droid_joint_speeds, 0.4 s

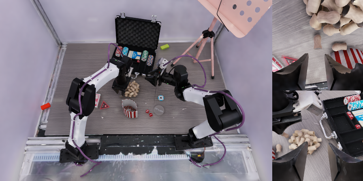R joints 14 86 34 41 -40 -6, 357 -101 165, 56 82 -14, 82 -57 -1, 38. L joints -36 123 100 -61 -1 -9, 323 67 64, 9 -4 -99, -45 -89 0, 32. Camera -154 18 955, 47 -4 -88, -10 -99 0

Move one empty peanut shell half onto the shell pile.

[0.00, 0.00, 0.00, 0.00, 0.00, 0.00, 0.57, 0.00, 0.03, -0.06, 0.08, 0.01, 0.00, 0.71]
